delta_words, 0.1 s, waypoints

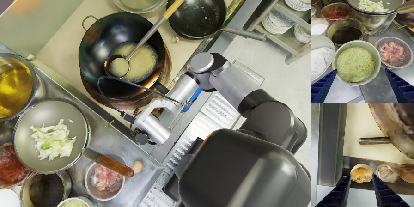R -50 974 97, -20 97 12, 45 -1 89, 46. L -273 807 -314, -42 59 69, 85 0 52, 103. Camera 981, 0 98 21, 100 0 0

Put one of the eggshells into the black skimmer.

R left 5 up 27 away 1 tipaway 0 close 3
